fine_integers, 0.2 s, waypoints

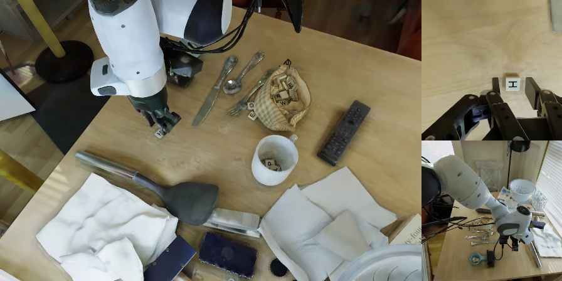R 618 -124 29, -2 -1 -100, 60 80 -2, 36. Camera 961 -1 596, -47 0 -88, 0 100 0
61753,-12369,2940,-9885,-29617,213,3602

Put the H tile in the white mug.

62244,-12479,1562,-9917,-29783,64,3531
